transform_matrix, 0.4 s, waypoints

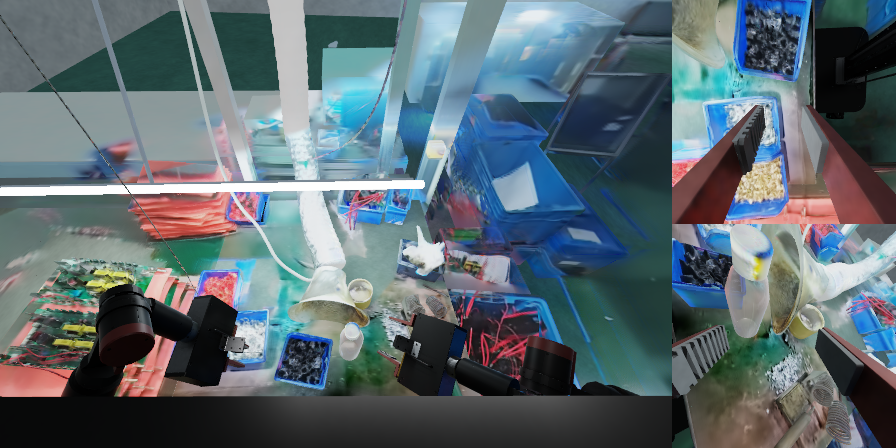R 307 -125 172, 52 55 -65, 85 -38 36, 70. L 269 208 170, -1 -31 -95, -100 3 -1, 30. Base. Camera 109 -3 817, 64 0 -77, 0 -100 0
right matrix: 0.048 0.853 0.520 0.307 0.747 -0.376 0.549 -0.125 0.664 0.362 -0.655 0.172; gripper: 0.070
left matrix: -0.035 -0.999 -0.005 0.269 -0.949 0.035 -0.313 0.208 0.313 -0.006 -0.950 0.170; gripper: 0.030
base: 0.000 0.000 0.000

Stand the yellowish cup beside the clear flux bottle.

right matrix: 0.246 0.805 0.540 0.446 0.807 -0.478 0.346 -0.143 0.537 0.351 -0.767 0.131
left matrix: -0.035 -0.999 -0.005 0.269 -0.949 0.035 -0.314 0.208 0.314 -0.007 -0.949 0.170
